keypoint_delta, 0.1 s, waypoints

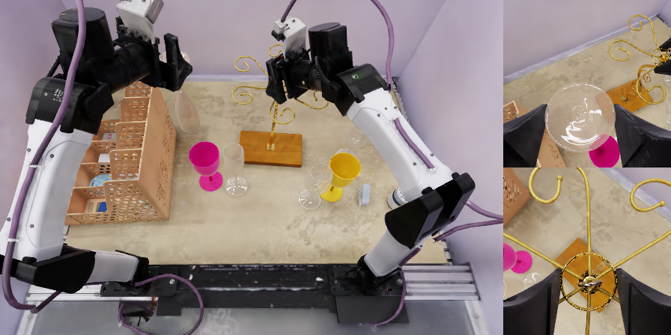R 68 534 533, -56 50 66, 76 -2 65, 58. L -160 421 483, 46 29 84, 88 -1 -48, 71. Camera 859, 0 88 48, 100 0 0

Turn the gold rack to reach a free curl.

R499501504514497513485500487 L501498500482503509514503491
